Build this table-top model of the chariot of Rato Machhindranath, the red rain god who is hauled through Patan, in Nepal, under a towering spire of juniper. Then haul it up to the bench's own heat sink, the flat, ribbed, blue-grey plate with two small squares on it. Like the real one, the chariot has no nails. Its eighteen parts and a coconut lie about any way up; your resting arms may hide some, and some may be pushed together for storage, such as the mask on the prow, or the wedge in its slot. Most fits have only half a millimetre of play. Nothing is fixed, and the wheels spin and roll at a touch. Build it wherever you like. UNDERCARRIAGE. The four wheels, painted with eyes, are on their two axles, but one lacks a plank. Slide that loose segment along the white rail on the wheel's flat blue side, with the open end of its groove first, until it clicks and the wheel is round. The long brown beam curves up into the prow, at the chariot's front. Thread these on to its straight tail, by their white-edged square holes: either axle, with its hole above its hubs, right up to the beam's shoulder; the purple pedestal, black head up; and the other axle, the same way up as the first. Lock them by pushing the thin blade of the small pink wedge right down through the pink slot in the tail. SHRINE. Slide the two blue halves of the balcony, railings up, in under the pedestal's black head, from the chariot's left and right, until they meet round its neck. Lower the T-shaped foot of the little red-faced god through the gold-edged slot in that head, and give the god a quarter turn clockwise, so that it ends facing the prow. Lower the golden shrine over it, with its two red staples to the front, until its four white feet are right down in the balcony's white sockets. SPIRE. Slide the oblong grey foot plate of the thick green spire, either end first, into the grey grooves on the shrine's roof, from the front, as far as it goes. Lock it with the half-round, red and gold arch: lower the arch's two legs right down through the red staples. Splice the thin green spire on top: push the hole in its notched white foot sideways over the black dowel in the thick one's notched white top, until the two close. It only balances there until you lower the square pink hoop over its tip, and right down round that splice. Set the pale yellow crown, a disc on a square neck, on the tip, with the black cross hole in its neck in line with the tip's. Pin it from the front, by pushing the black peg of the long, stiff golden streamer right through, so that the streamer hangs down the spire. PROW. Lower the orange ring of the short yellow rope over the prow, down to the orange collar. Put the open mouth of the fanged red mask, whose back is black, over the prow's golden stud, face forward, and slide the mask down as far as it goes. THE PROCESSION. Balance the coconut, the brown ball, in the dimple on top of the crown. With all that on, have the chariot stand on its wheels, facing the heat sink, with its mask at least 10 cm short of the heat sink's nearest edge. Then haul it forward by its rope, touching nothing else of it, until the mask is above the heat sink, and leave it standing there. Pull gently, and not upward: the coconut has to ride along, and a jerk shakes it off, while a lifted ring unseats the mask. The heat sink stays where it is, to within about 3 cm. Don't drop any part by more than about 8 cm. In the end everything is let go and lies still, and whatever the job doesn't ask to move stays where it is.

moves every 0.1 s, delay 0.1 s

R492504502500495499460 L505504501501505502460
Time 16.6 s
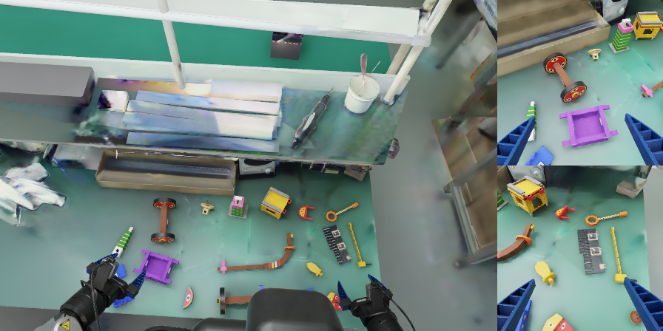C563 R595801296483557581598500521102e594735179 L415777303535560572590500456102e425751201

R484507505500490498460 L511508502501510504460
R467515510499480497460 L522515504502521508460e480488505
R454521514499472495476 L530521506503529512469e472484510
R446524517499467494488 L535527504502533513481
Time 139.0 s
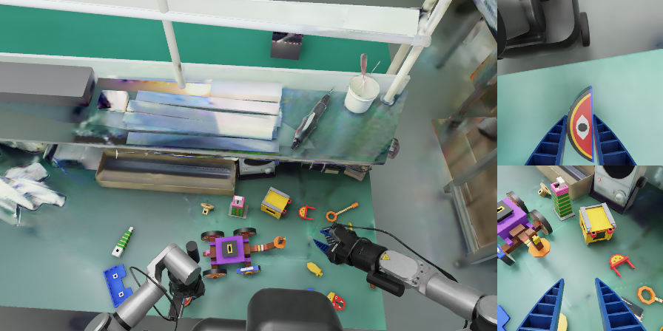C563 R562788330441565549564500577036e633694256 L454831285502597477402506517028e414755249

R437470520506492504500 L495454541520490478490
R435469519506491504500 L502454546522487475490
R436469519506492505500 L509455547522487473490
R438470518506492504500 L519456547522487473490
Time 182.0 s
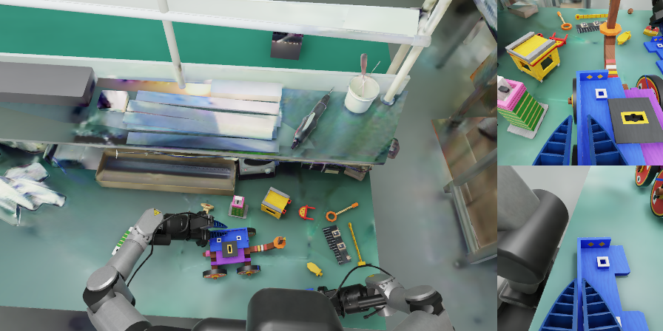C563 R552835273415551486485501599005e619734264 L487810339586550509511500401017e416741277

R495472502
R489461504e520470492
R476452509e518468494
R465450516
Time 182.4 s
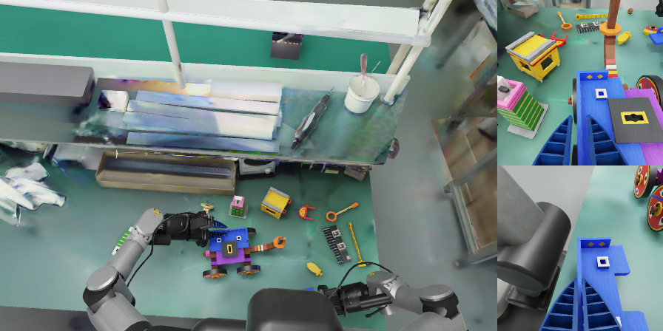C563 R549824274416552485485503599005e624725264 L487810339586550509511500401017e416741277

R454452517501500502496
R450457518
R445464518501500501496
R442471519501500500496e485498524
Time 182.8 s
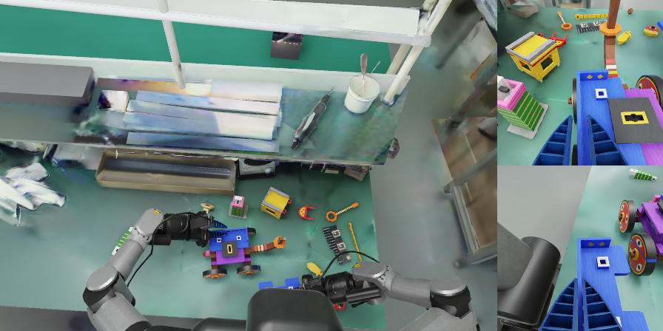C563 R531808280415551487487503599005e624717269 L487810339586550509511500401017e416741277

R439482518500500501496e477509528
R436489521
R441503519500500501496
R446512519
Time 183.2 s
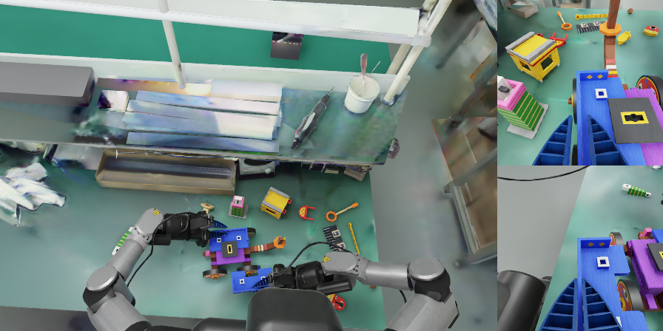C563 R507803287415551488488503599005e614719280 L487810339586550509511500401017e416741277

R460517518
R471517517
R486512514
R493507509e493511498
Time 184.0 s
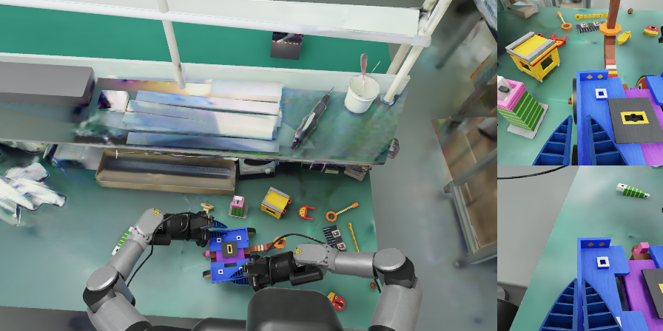C563 R491811296415551488488503599005e599729287 L487810339586550509511500401017e416741277

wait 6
R501500501499501500496
R501499502
R501500504499501501496
R501502507
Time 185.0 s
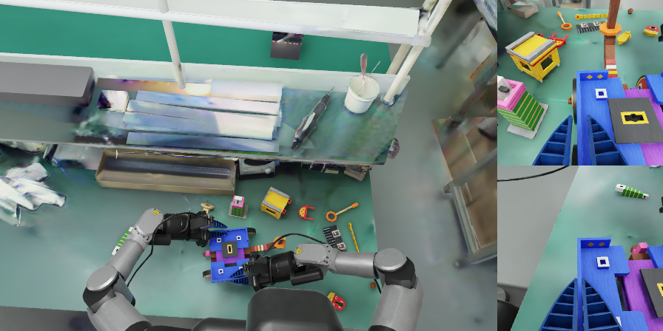C563 R491810296414550488489504599005e599729287 L487810339586550509511500401017e416741277

R501504509
R499502509
R499501510
R499501511
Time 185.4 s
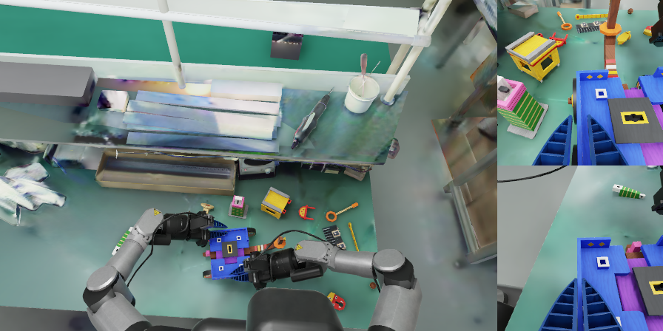C563 R491811299414550488489504599005e598730287 L487810339586550509511500401017e416741277

R499501509
R500501507
R501501507
R501501506
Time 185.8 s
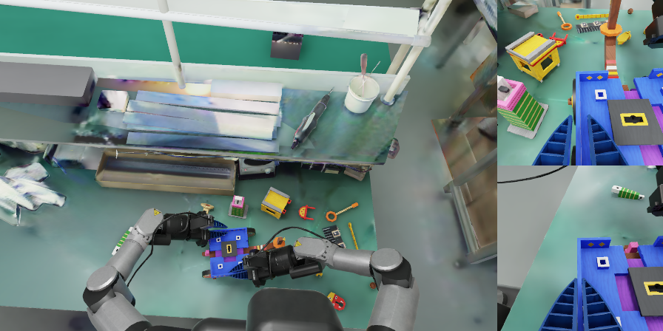C563 R490811301414549488488505599005e597730287 L487810339586550509511500401017e416741277

R501501504
R500501503
R500501502
R501501502
R501501502
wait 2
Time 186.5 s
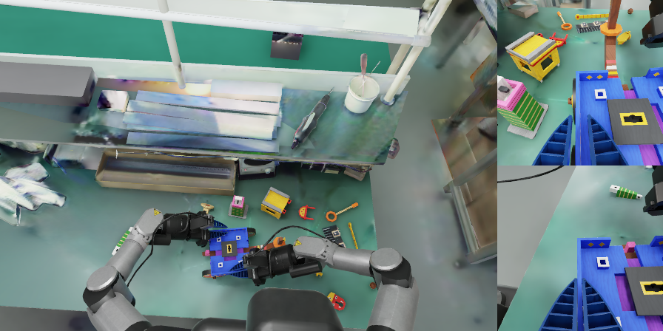C563 R491811302414550488489504599005e597730288 L487810339586550509511500401017e416741277

hold
hold
R499500503501501500496
R499500505
R498500509501502500496
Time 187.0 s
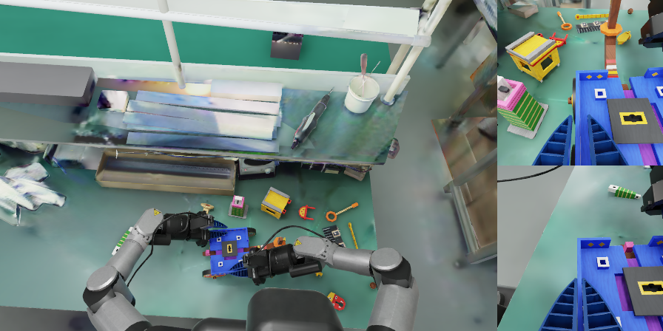C563 R490811303414550489490504599005e596730288 L487810339586550509511500401017e416741277

R497500512
R498500510501500500496
R499500506
R499500502
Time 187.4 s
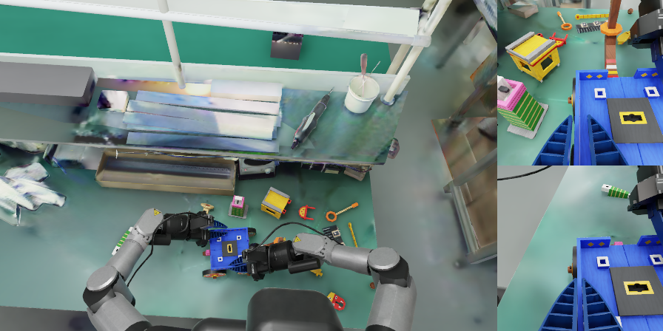C563 R490811306414550491491503600005e595731288 L487810339586550509511500401017e416741277

hold
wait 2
R501499502
hold
hold
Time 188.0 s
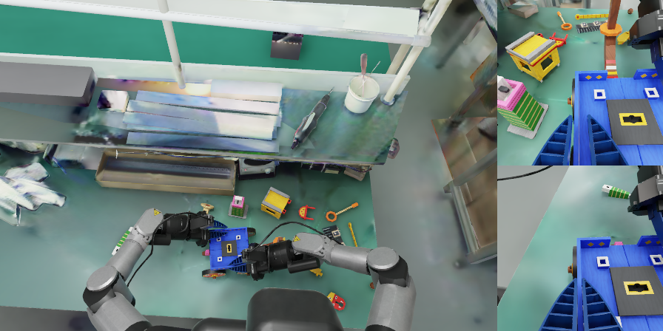C563 R490811307414550491491503600005e595731288 L487810339586550509511500401017e416741277

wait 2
R500500500501500501514
R499500500501500501514
R500501499499501500511
R499500497
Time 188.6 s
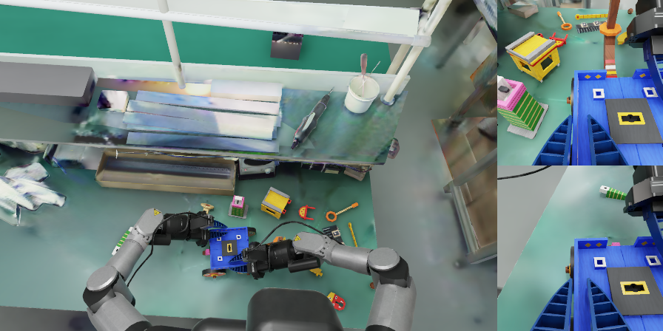C563 R490811308414550492492501600017e595731288 L487810339586550509511500401017e416741277

R499500496
R499499498
hold
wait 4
R505498500500500500536
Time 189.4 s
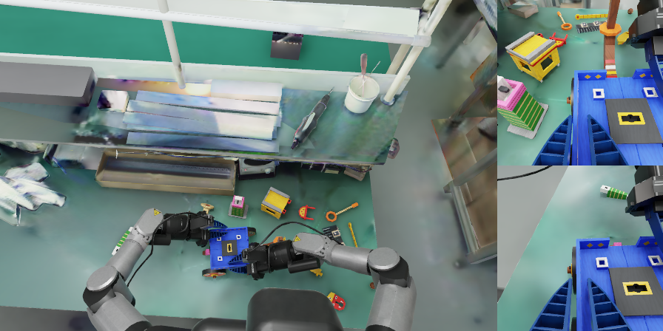C563 R490811307414550492492502600017e595730288 L487810339586550509511500401017e416741277

R510495500500500500536
R519488501501498500523
R524482501503496499505
R524480502509488497500
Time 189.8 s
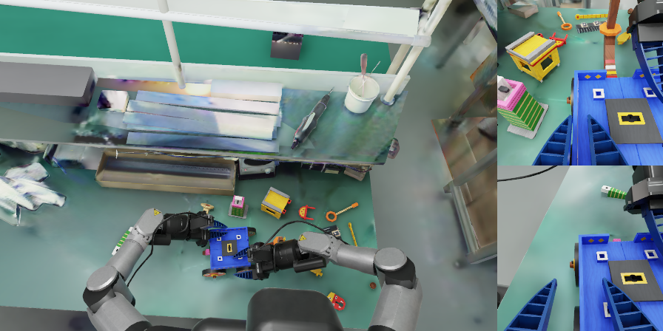C563 R495808307414550491490502600053e599727288 L487810339586550509511500401017e416741277

R520481498513480496500
R517484499518474494500
R518487499522470493500
R522491500523468493500
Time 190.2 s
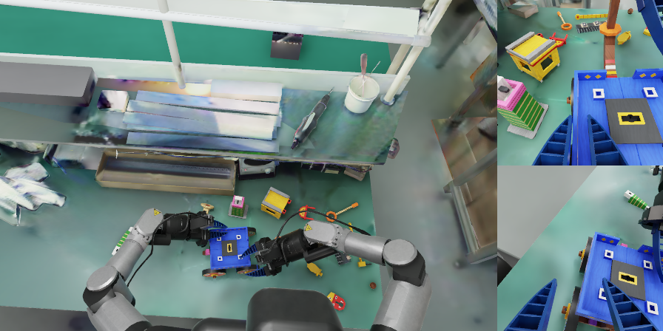C563 R503802306422558477460483590053e600717291 L487810339586550509511500401017e416741277

R525495500522469492500e496481507
R529500500522469492500e499484504
R529499499522469494500
R535504499522469493500
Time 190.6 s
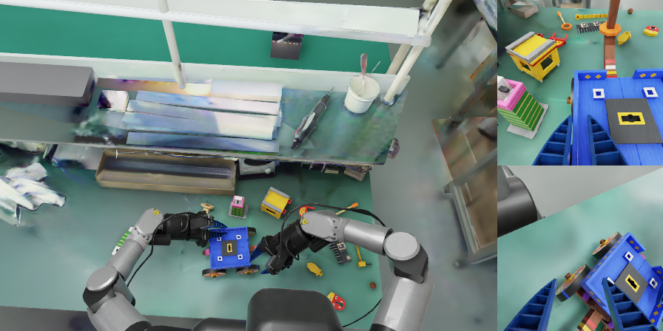C563 R514801305442575467424464554053e599709294 L487810339586550509511500401017e416741277

R539508498521469492500
R543513497521469492500
R546516497521468492500e516494491
R550520497521468492500e522500486
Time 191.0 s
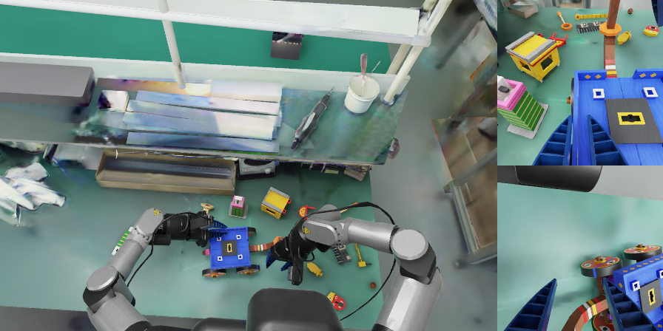C563 R531805306465590473407464502053e601702293 L487810339586550509511500401017e416741277

R550522495520469493500
R555527495520470493500
R558530494520470493500
R558531493518473493500e534517467
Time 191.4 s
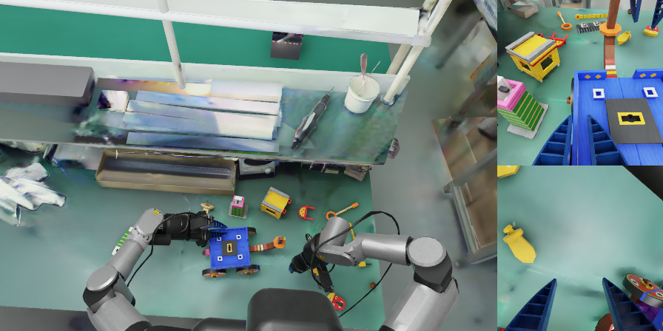C563 R553815307483598492415481450053e610702287 L487810339586550509511500401017e416741277

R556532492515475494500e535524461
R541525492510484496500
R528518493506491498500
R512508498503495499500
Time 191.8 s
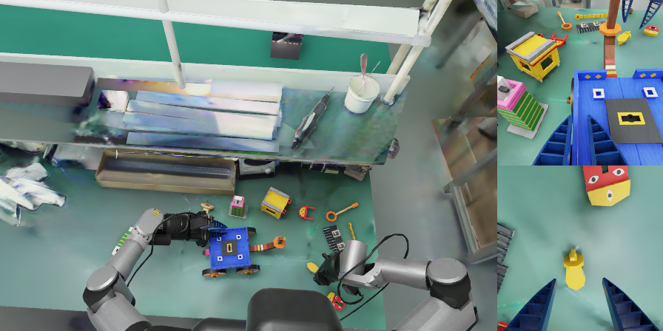C563 R572826306490599508435500424053e621707276 L487810339586550509511500401017e416741277

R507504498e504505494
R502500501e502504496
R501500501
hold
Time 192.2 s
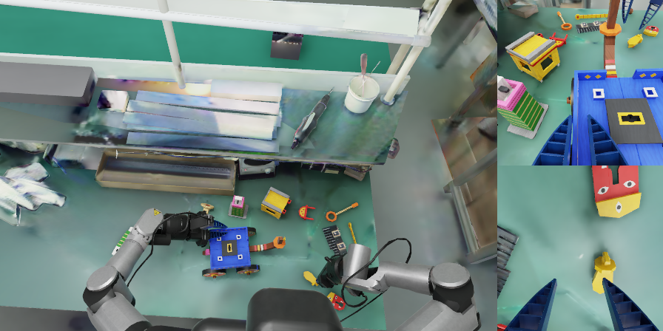C563 R574827305490599509436501423053e623709274 L487810339586550509511500401017e416741277

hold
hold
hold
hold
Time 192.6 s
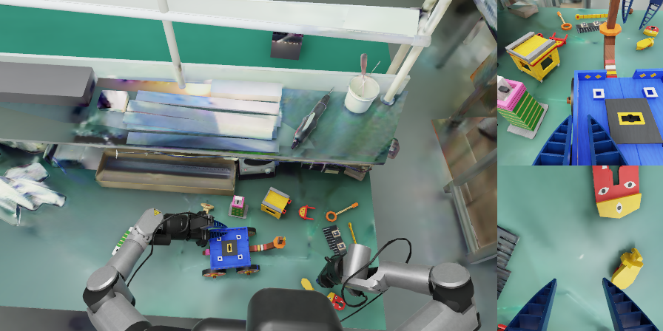C563 R574827305490599509436501423053e623709274 L487810339586550509511500401017e416741277

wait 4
R496501492500504500500
R492501484500508500500
R481502468499515502500
R476502459499520502500
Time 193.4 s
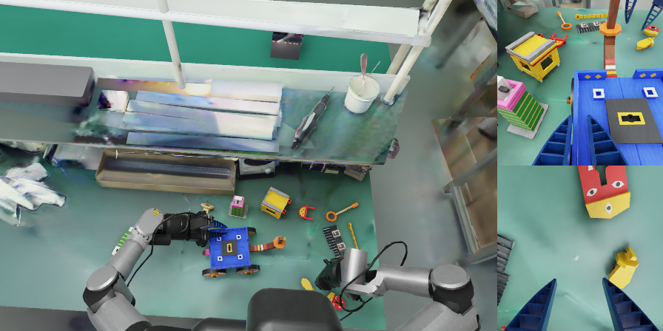C563 R573827302492599512429503429053e623711273 L487810339586550509511500401017e416741277

R477502461498516502500
R482501470498511502500
R491500486499505501500e501512492
R495500493e501507495
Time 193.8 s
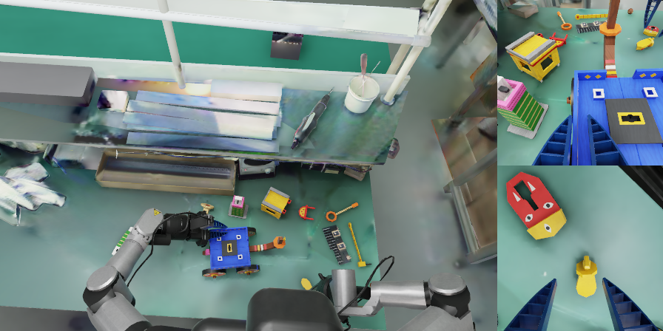C563 R566828290493599512416501445053e624717269 L487810339586550509511500401017e416741277

R498500498
R499500497
R499500498
R499500498
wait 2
R498506500
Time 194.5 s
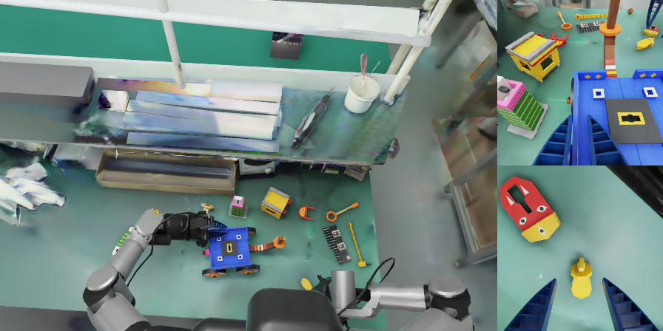C563 R566828289493599512416500446053e624719268 L487810339586550509511500401017e416741277

R497512500
R498519502
R498522502
R499519501
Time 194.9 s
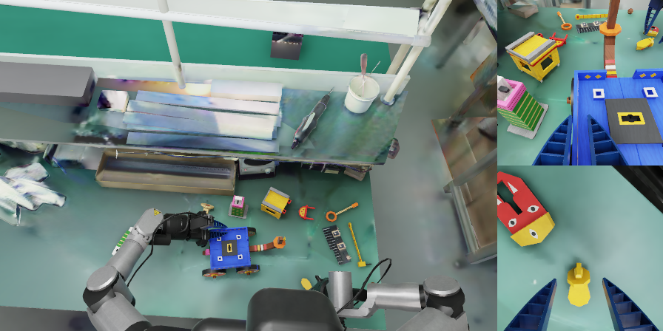C563 R564833290493599512416500446053e623722269 L487810339586550509511500401017e416741277

R500514501
R501508501
R501503501
hold
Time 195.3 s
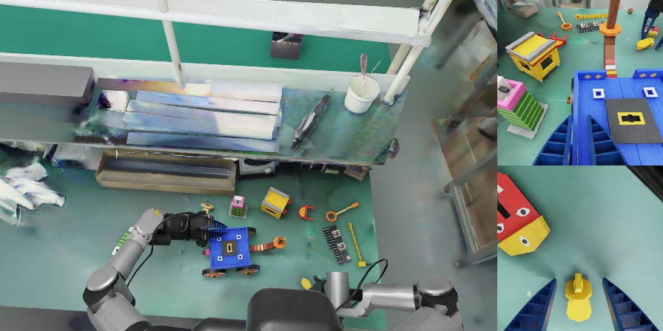C563 R564838290493599511416500446053e621725269 L487810339586550509511500401017e416741277

hold
R500501500500500500460
R500501500500500500460
R500501500500500500473
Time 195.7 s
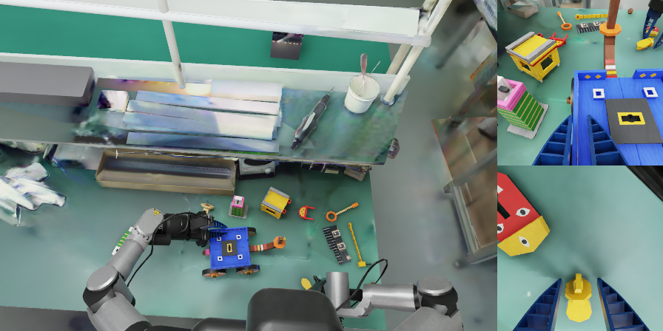C563 R564838290493599511416500446034e621725269 L487810339586550509511500401017e416741277

R500500501500500500486
R500500500500500500486
R500500500500500500486
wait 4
R500494500 L500494498497498500523
R500487500 L501489496495497500523
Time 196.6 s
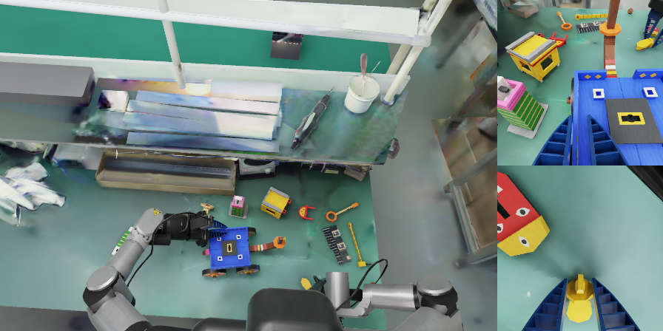C563 R564838290493599511416500446028e621725269 L487810339586550509511499401022e415740277

R494473503502498502490 L502475489487494499513
R487463507503496503490 L503464482480490499500
R472458512506491507490 L504458477474487499500
R459457517509486510490 L505459472469486499500
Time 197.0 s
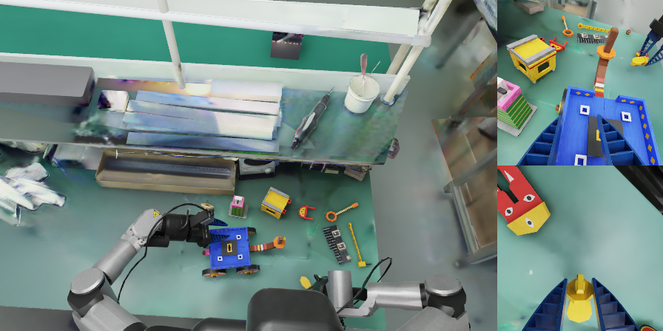C563 R561827291489598513418499442028e623720269 L488798334586550508523475406039e407733275

R450460519510484513490 L506468471468485499500
R446463521511482514490 L506476471468485499500
R444467522512481514490 L506490470467484499500e490487490
R442470522512481514490e492506509 L506498471467484499500e493495490
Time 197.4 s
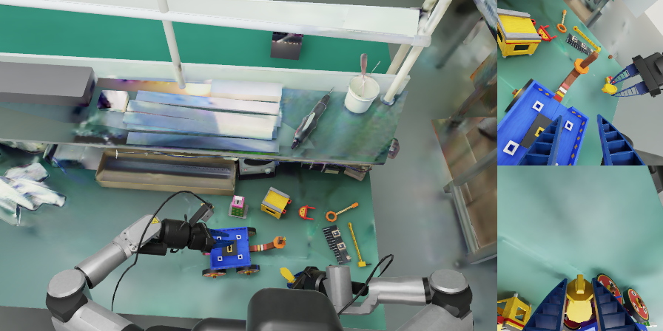C563 R540812298467592521435494424028e623715272 L491786323587550504541435436039e400721271

R441475522512481514490e489511511 L506510473469485499500
R441480522511482515490 L505517476472486499500
R448487520510484513490 L503517482480491499500
R456491519509486511490 L503513487488495499500
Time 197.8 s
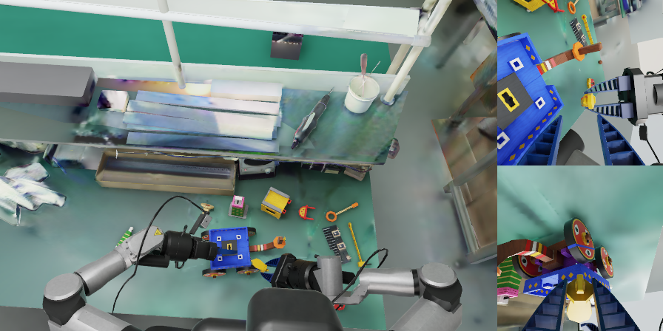C563 R516803305443579522460496409028e618718277 L494790313587549502548415478039e398721269

R471496512506490507490 L501506495495497500500
R483498508504495504490 L500503498
R493500503502498502490
R497500501
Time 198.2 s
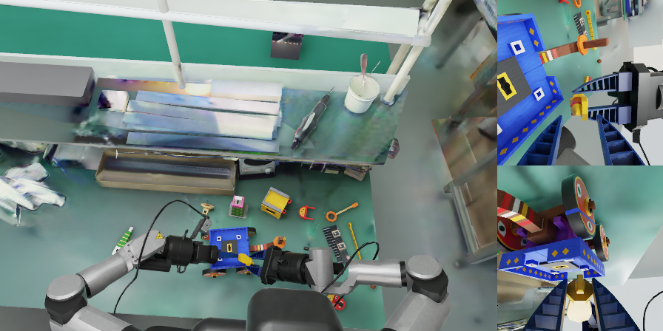C563 R505801309433571520471500404028e613720281 L495792311588548501548413486039e399722268

hold
hold
hold
L504504500500501500509
L510507501500502501509
